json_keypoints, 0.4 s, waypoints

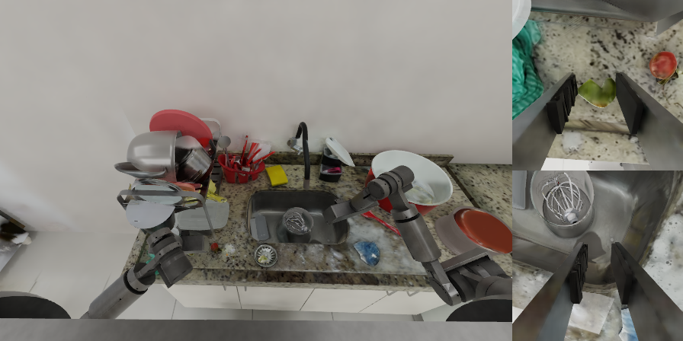R 515 -309 71, 25 8 -97, 32 -95 0, 22. L 397 245 51, 30 2 -95, 7 -100 0, 35. Base. Camera 62 1 846, 68 0 -74, 1 -100 0
{"right": {"points": [485.5, -319.1, 186.6, 508.3, -289.4, 70.7, 521.6, -328.9, 70.7]}, "left": {"points": [361.0, 242.3, 165.3, 399.1, 217.2, 51.0, 395.4, 271.9, 50.9]}, "base": [0.0, 0.0, 0.000]}

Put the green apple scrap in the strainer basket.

{"right": {"points": [485.5, -319.0, 186.5, 508.2, -289.0, 70.6, 521.7, -329.0, 70.6]}, "left": {"points": [363.4, 122.9, 163.6, 395.3, 87.2, 50.6, 398.6, 138.4, 47.1]}, "base": [0.0, 0.0, 0.001]}
